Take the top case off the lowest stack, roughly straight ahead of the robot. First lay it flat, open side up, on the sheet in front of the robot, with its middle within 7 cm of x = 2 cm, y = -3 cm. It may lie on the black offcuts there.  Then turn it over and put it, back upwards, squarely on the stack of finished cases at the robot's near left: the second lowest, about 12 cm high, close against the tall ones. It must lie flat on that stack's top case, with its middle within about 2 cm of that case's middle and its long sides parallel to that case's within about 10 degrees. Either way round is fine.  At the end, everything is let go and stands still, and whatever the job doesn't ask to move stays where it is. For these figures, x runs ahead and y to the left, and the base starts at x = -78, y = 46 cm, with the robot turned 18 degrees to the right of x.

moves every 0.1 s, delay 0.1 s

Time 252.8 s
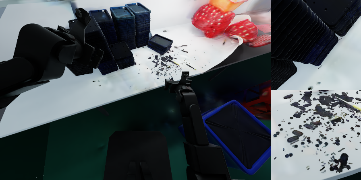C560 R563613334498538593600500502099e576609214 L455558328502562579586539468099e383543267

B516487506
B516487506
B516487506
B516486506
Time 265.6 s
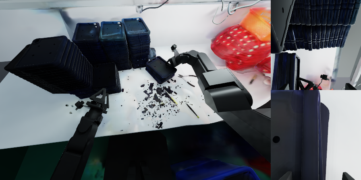C560 R566623382462577552581501559044e597575283 L464598302523501597501400501049e429596182

R491499502
R491498502
R493498501
R498499501
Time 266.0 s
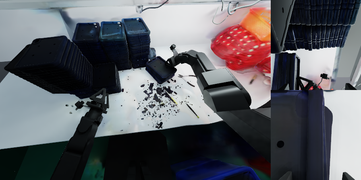C560 R564623383461576551580501560044e596575283 L464598302523501597501400501049e429596182

hold
hold
hold
hold
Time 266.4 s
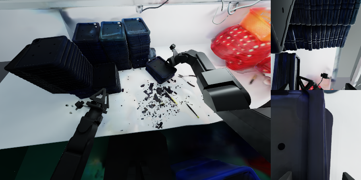C560 R564623383461576552580500560044e596575283 L464598302523501597501400501049e429596182

R500500500500500500460
R500500500500500500460
R499499500500500500471
R500499500500500500486
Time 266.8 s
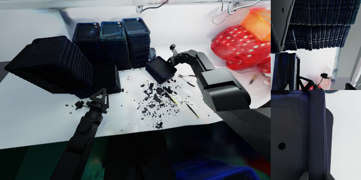C560 R564623383461576552580500560014e596575283 L464598302523501597501400501049e429596182

R499499500500500500486
R500499500500500500486
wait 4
R499494499
R499488498
R496482488500503500490
R493478479502506501490
